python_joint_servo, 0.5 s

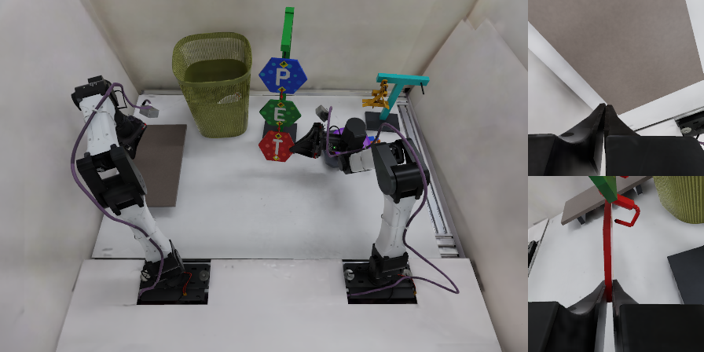R joints 11 118 55 65 -70 26, 387 -59 132, 15 99 1, 90 -13 -41, 6. L joints 22 112 110 -83 9 52, 340 448 165, 13 -11 -99, -51 -86 3, 0. Camera -190 44 943, 50 -1 -87, -1 -100 0
right.servo_j([0.192, 2.051, 0.962, 1.141, -1.227, 0.455])
right.gripper.move(0.006)
left.servo_j([0.391, 1.959, 1.928, -1.443, 0.156, 0.916])
left.gripper.move(0.000)

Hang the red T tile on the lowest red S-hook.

right.servo_j([0.190, 2.073, 0.989, 1.135, -1.219, 0.456])
right.gripper.move(0.000)
